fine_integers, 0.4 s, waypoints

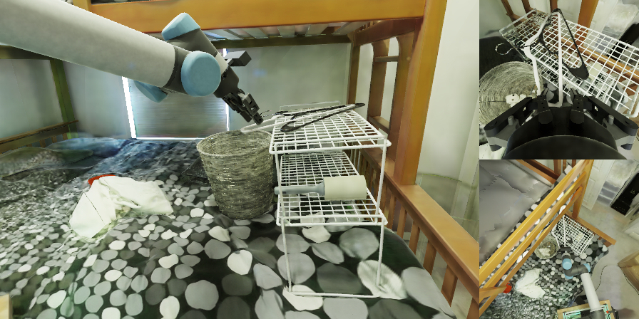R 737 130 387, 64 -9 -76, -14 -99 0, 46. Camera 250 -473 532, 56 76 -32, 80 -60 -3
73682,12957,38721,28960,-1983,10580,4631

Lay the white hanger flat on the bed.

75819,12449,35706,29031,-1790,10602,643
